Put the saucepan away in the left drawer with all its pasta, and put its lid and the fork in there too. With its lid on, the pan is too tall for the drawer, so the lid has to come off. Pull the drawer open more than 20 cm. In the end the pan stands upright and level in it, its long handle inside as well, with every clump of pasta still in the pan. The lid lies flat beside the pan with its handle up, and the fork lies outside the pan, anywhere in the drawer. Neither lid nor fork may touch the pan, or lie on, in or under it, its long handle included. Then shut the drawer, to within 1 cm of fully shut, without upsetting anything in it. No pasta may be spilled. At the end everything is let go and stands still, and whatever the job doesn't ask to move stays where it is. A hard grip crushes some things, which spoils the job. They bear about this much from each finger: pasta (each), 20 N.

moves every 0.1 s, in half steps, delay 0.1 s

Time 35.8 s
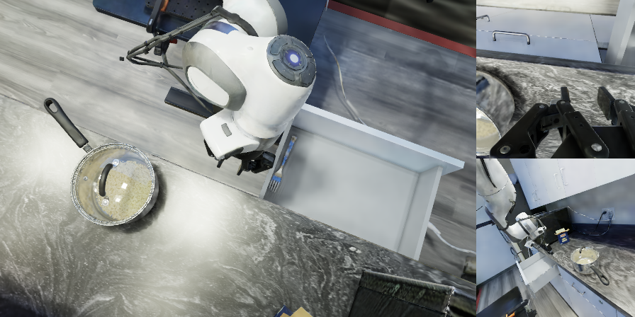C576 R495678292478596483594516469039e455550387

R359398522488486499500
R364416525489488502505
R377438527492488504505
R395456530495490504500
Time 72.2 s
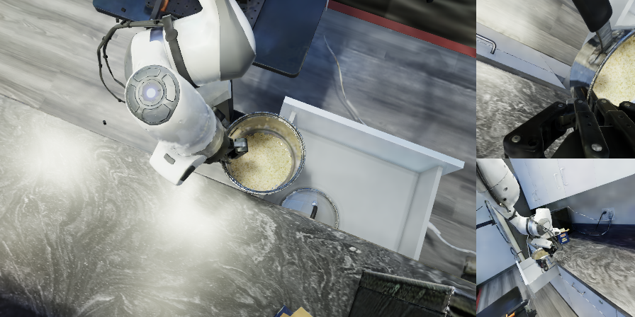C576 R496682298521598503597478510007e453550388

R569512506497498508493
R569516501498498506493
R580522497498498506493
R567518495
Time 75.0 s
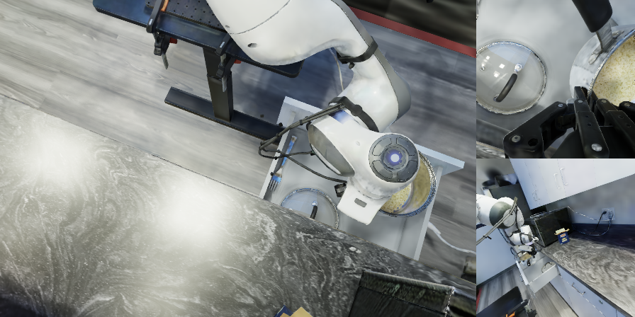C576 R574706286520598505595480523007e490581355

R533556487499504504493
R521564490
R510570492
R503554495
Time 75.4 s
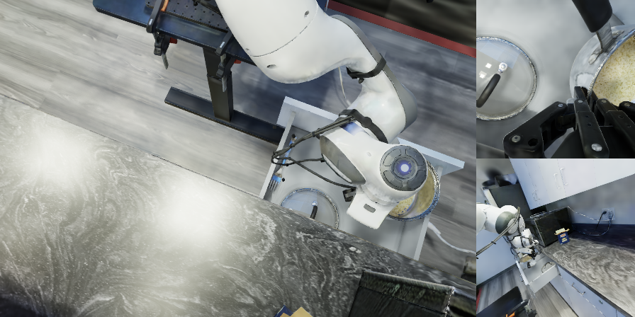C576 R580715285519598505595480523007e496589353

R503554495
R505550496
R507542497
R507540497
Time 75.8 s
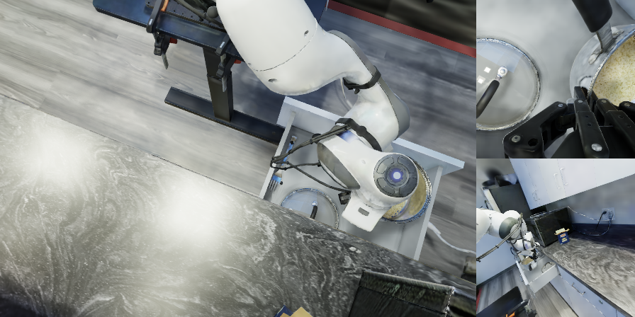C576 R579723284518598506596481522007e498595352

R507536500
R507532500
R507524500
R506522499
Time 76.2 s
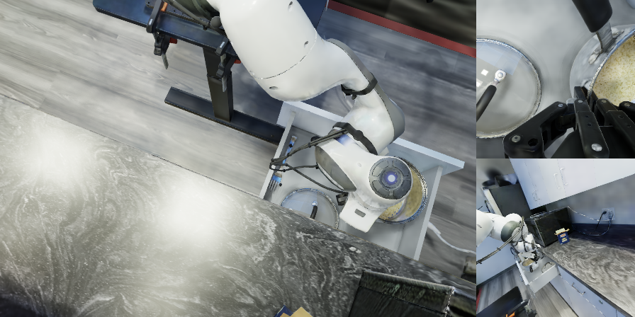C576 R579728284518598506596481522007e499599351

R506520499
R504522501
R506518502
R505518503
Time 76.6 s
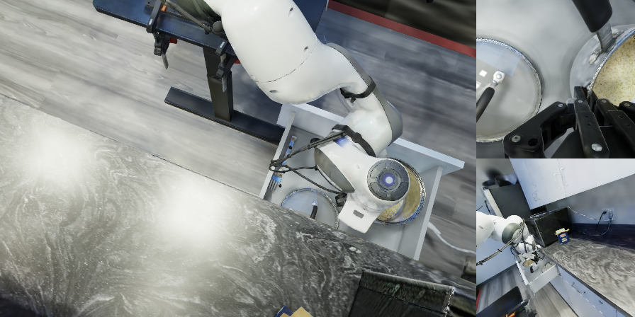C576 R579731284518598506596481521007e499601351

R505516503
R505512503497498501528
R505508503497498501528
R505506503497498501528
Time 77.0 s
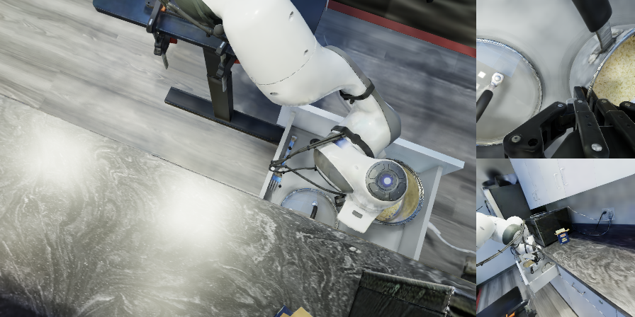C576 R580732283518598505596481521017e500603351

R502510508499498502518
R497516515501498503509
R496516517
R497514515
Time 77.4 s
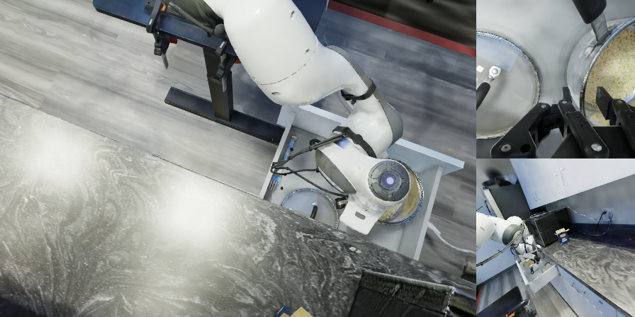C576 R581731282518598504596481522036e500603351

R497510512
R497504508
hold
hold
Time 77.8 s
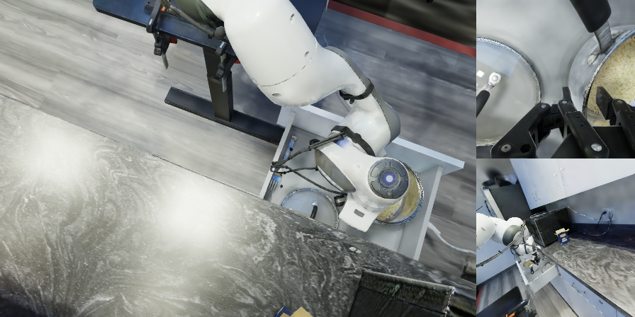C576 R580733284517598505596482522036e500604351

hold
hold
hold
hold
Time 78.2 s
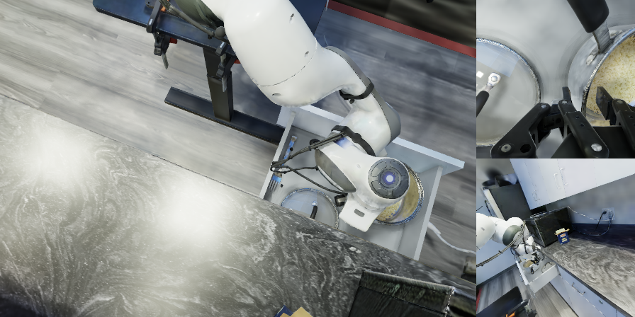C576 R580733284518598505596482522036e500604351

hold
hold
hold
hold
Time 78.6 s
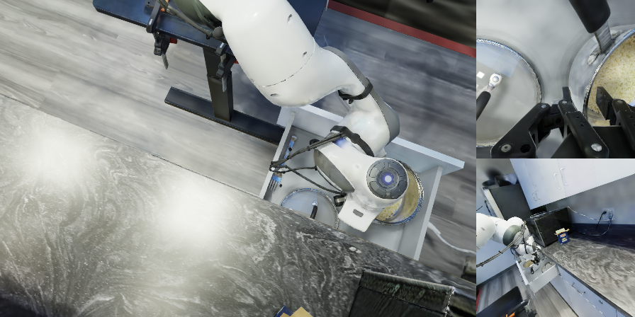C576 R580733284518598505596482522036e499603351

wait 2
R496474499
R492450497
R485406497
R479372498
R484348506
R490340515503500507500
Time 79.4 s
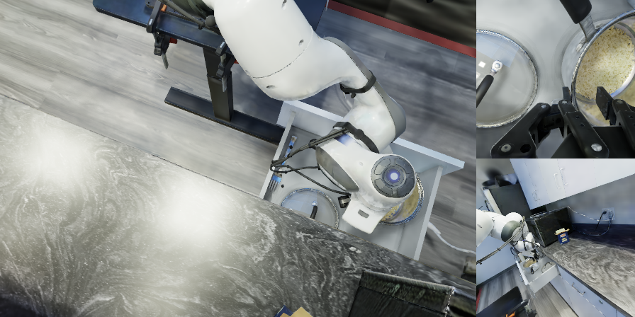C576 R580719281520598503595480523036e496595352

R494360523504500505500
R496384527505502506500
R495430525507502505500
R493464522508502503500
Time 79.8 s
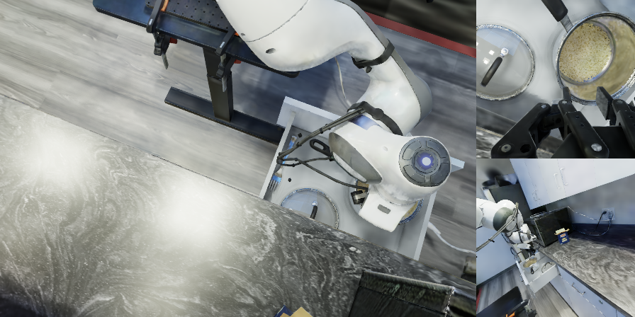C576 R581701282518598502595482524036e494583355

R493488517506502502500
R494496513507504500500
R495496511507504500500
R497494508506504499500
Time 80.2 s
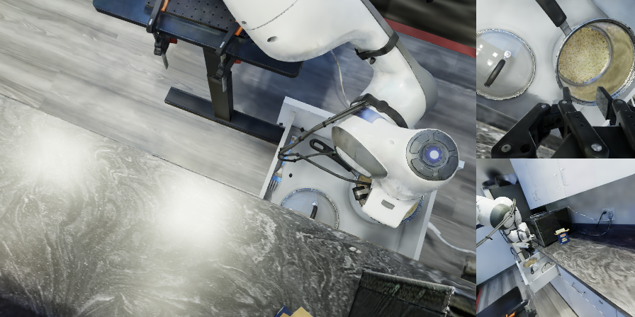C576 R580699283518598503596482523036e493580356

R497492505
R498492503
R497494501
hold
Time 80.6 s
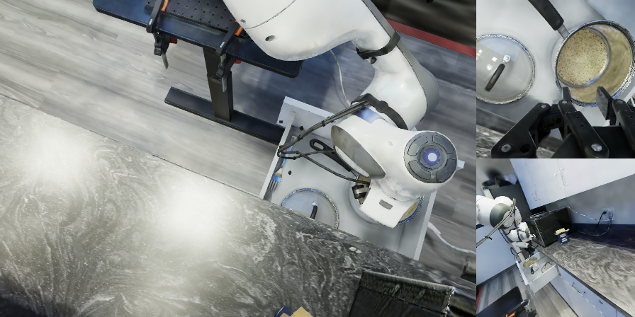C576 R580698284518598504596482521036e493580356

hold
hold
hold
hold
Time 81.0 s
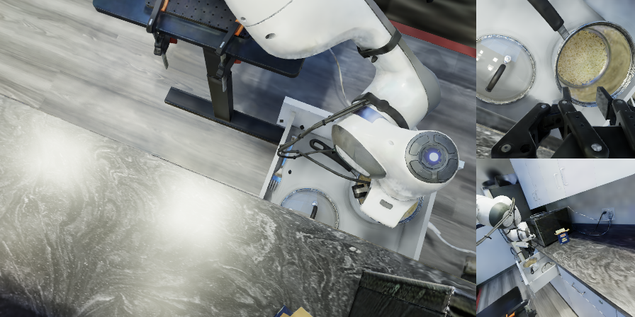C576 R580698284518598504596482521036e493579356

hold
hold
R501504503e503502499
R502508511501500503500e503502499
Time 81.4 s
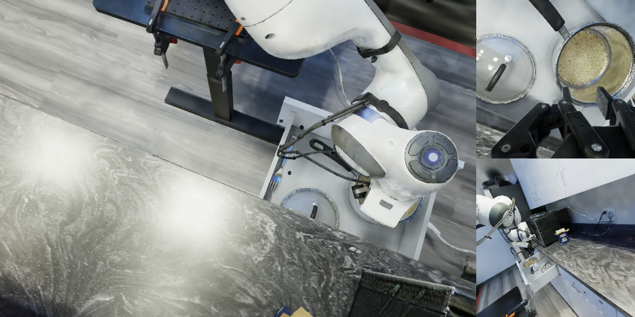C576 R580698284518598504596482522036e493579356

R504512527500502507500e503500499
R504518544501502513500e502498501
R504522558498504518500e502496501
R505524571495506521500e501496503
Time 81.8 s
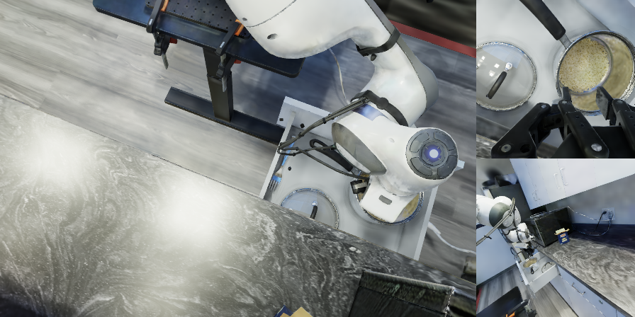C576 R580701290514599506596485522036e493579356

R505526581494508523500e501494503
R502526589490510525500e498492503
R499522589486510524500e495490504
R499518589480512522500e492488504
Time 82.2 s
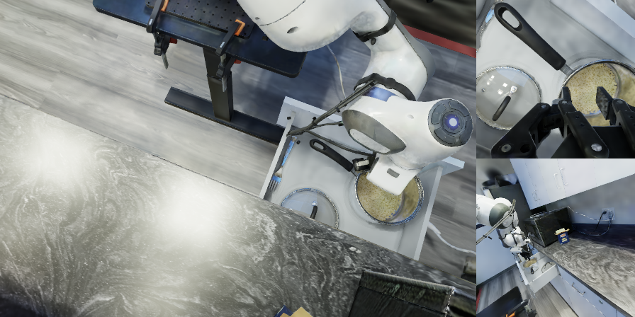C576 R580706303501600504598498520036e494579357

R501512588475512519500e489488505
R503504584471510514500e487486505
R503496580467510509500e484484506
R508490573463510504500e484484506
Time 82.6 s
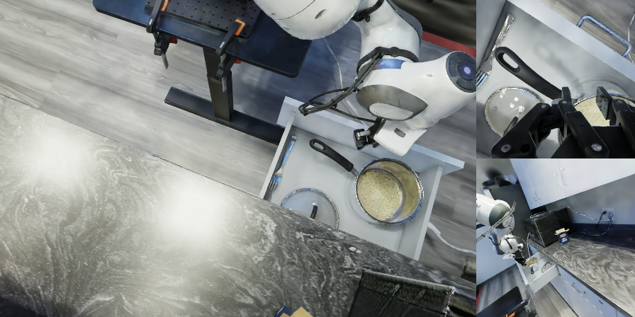C576 R580710318490599494598511516036e494578357

R512484567462510498500e485482507
R521476561461508493500e485482507
R526470554460508487500e485482507
R532464549461508483500e485482507
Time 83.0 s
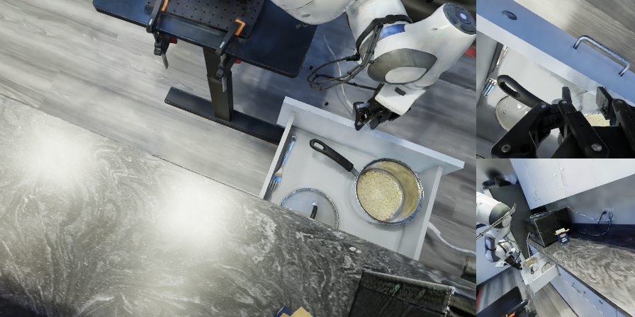C576 R580710328488597480598515512036e494576358

R536462544463506477500e485484507
R540460537466506475500e485484507
R540460530470504472500e487486505
R540460523474504475500e488486507
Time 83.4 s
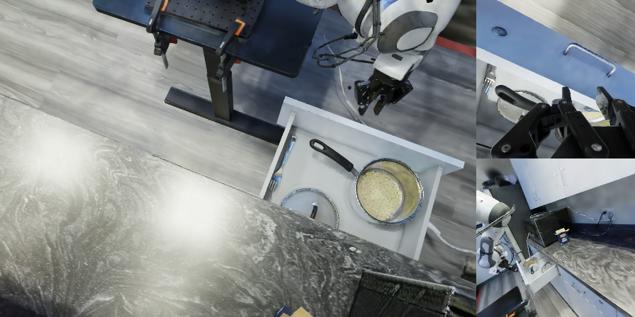C576 R583708337494593463599510508036e493575358

R536460515480502476500e489488505
R534464507485502480500e489490505
R531468497488502482500e491492503
R527470492491502484500
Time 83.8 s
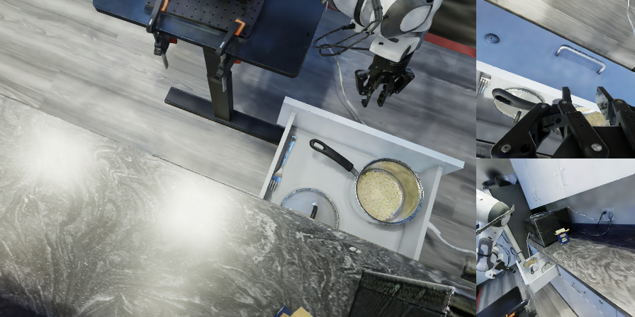C576 R584706340498591458600506507036e493574359

R527472489492502487500
R528472490492502487500
R530474489492502487500
R525478493495502489500
